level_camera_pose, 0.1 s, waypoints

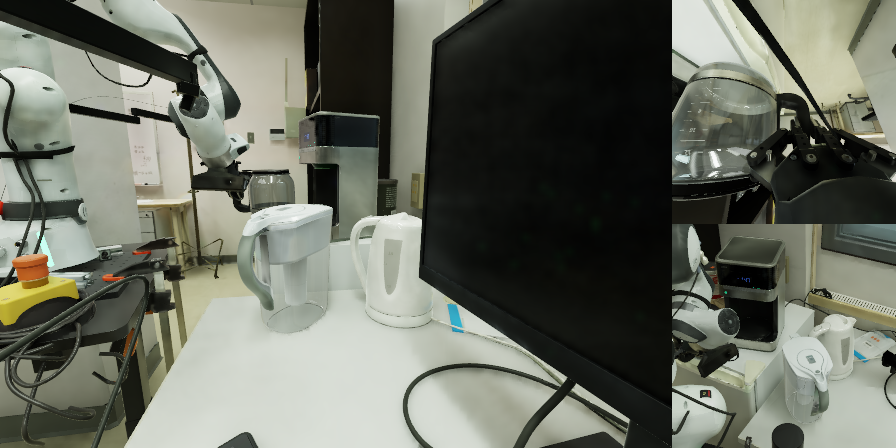R -330 93 986, -1 68 73, -100 -1 -1, 20. Camera 221, 0 19 98, 100 0 0
R417523496499568573400499499020

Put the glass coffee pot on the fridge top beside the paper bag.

R418521505492567574401500489000
